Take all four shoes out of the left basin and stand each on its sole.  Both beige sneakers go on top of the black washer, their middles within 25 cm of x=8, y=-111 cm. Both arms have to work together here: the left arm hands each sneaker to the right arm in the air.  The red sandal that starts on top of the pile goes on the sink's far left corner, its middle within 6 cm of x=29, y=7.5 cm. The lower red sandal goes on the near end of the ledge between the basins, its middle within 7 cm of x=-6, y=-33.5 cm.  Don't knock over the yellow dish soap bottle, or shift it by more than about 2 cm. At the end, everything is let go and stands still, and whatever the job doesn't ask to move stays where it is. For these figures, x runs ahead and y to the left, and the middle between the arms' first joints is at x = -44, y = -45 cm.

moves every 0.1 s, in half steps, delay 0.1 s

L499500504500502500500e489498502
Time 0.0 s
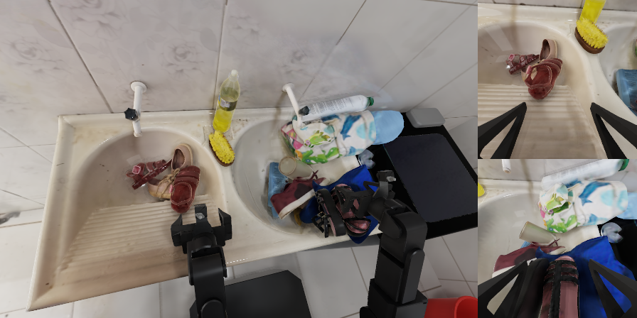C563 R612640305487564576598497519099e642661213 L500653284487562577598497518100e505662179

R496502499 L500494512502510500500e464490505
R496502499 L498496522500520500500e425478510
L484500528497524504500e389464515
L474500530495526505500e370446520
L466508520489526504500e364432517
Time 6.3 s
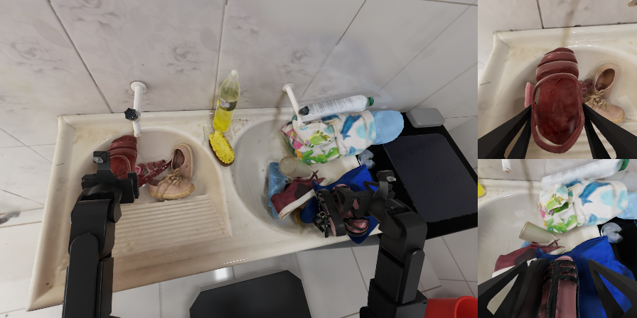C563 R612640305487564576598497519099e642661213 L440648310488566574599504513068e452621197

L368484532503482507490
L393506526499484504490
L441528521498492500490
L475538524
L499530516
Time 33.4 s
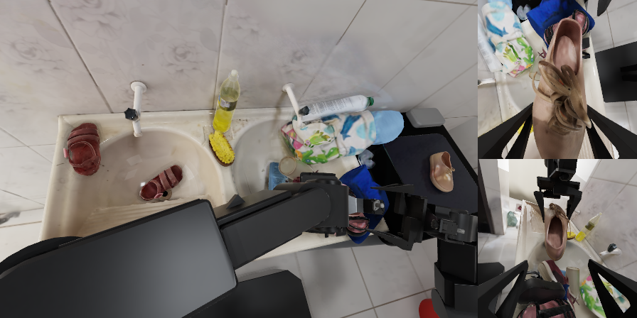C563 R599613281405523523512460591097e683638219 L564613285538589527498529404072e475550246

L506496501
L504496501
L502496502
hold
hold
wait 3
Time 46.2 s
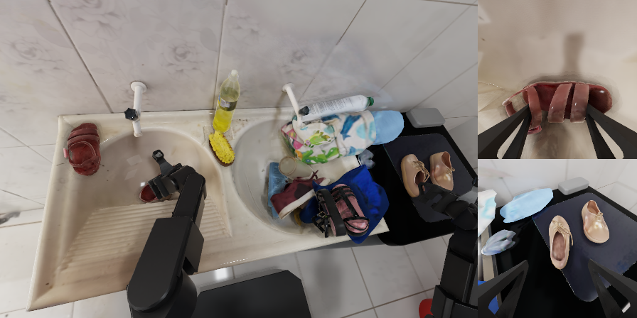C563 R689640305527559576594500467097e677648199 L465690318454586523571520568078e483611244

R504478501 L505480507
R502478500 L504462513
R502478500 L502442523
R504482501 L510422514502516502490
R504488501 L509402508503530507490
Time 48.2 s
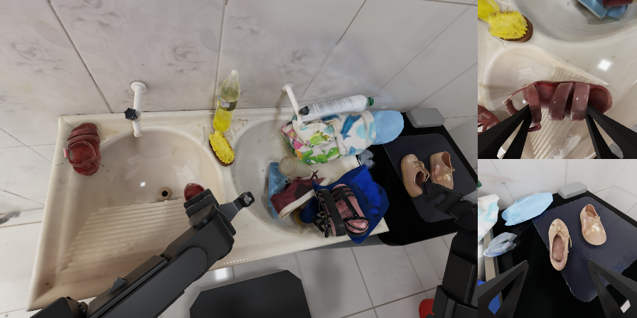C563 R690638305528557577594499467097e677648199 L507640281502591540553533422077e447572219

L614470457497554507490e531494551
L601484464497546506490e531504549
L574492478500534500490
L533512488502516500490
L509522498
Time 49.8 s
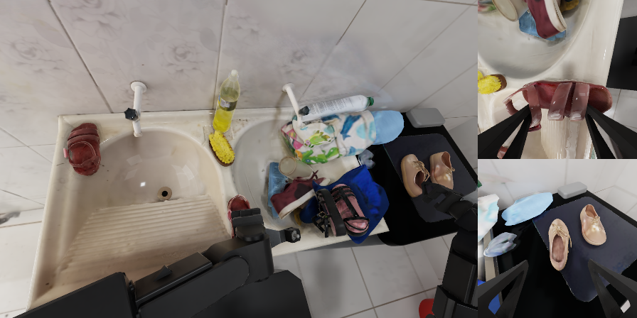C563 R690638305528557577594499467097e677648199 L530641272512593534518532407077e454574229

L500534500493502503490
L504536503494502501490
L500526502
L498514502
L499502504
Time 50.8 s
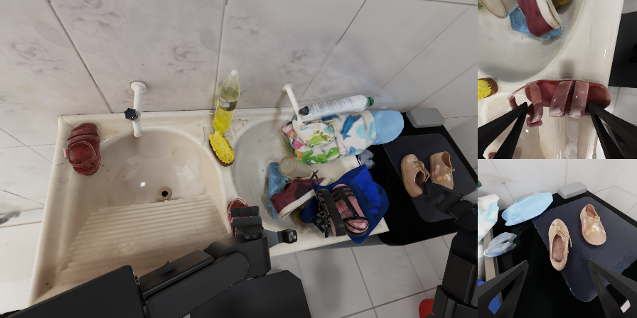C563 R690638305528557577594499467097e677648199 L530646272512594531515529406097e455575230

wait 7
L499488496
L498474491
L495450483
L492426480
L489406482
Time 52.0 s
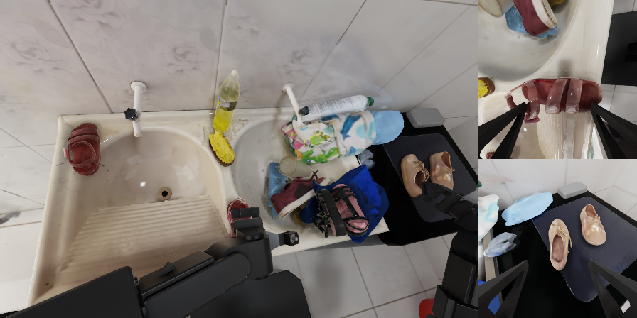C563 R690638305528557577594499467097e677648199 L530641269511595528515526405100e454572229

L490404478
L498424481
L498442487
L496470491
L493482497
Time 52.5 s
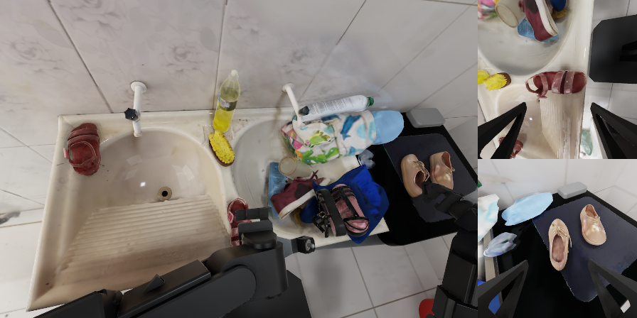C563 R690638305528557577594499467097e677648199 L530627265512595529514527405100e452565226

L493490497
L493490497
L493490497
L492490498
L494492499
L498494500
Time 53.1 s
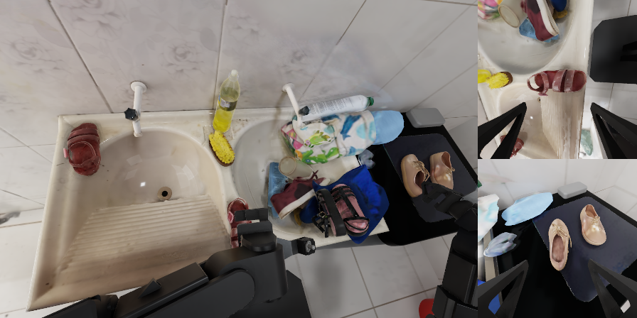C563 R690638305528557577594499467097e677648199 L529626265512595530515528405100e451564225

hold
hold
hold
hold
hold
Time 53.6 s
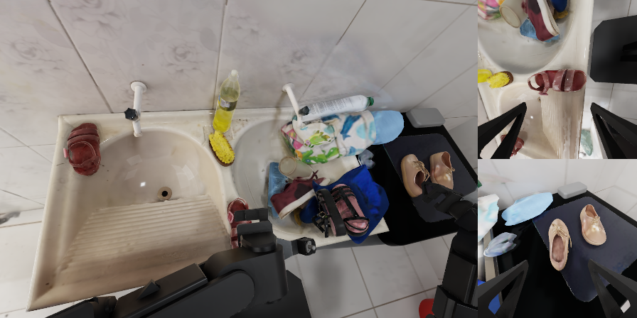C563 R690637305528557577594499467097e677648199 L529626265512595530515528405100e451564224

hold
hold
hold
hold
hold
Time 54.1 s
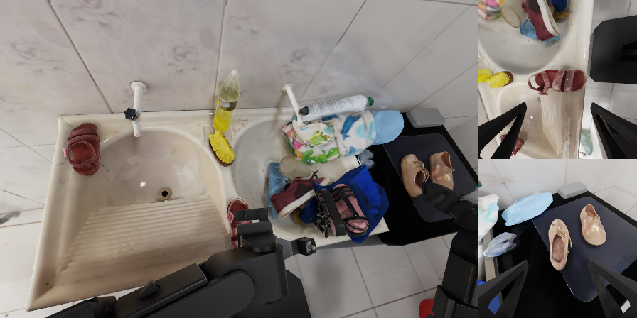C563 R690637305528557577594499467097e677648199 L529626265512595530515528405100e451564224

hold
hold
hold
hold
hold
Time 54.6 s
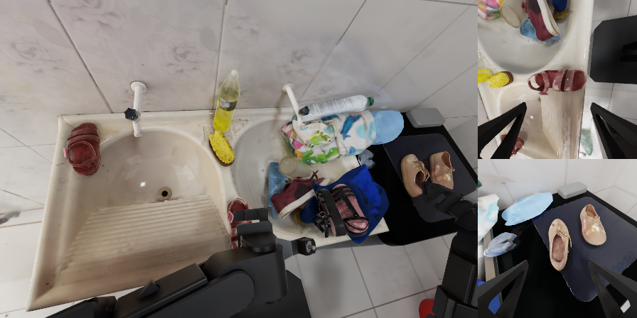C563 R690637305528557577594499467097e677648199 L529626265512595530515528405100e451564224

done
